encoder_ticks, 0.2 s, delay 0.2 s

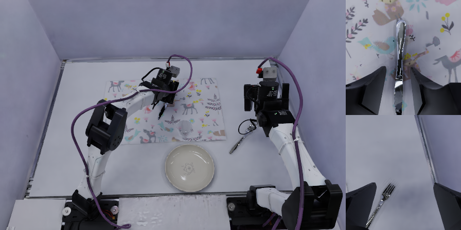R joints 2 67 55 -22 23 -6, 342 -358 208, 78 -37 -50, -23 -92 31, 90. L joints -32 131 102 -19 -5 -6, 491 13 39, 61 -28 -74, -41 -91 0, 42. Camera -164 11 949, 52 -2 -85, -3 -100 1
2074,2810,2673,1803,2315,1979,90,1679,3538,3204,1828,1993,1978,42

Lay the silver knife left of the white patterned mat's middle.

2074,2810,2673,1803,2315,1979,90,1677,3547,3168,1864,1997,1988,41
